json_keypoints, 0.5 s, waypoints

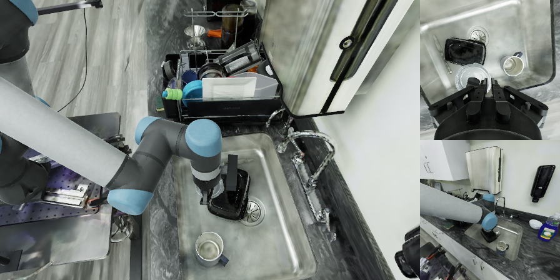R 597 -160 102, 2 -3 -100, -25 -97 2, 9. Camera 556 -471 819, 9 58 -81, 99 -15 0
{"arm": {"points": [595.4, -156.6, 221.7, 600.9, -145.5, 101.4, 593.5, -174.0, 102.1]}}

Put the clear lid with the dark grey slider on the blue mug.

{"arm": {"points": [570.1, -214.5, 169.8, 573.0, -204.2, 49.9, 567.6, -223.5, 49.8]}}
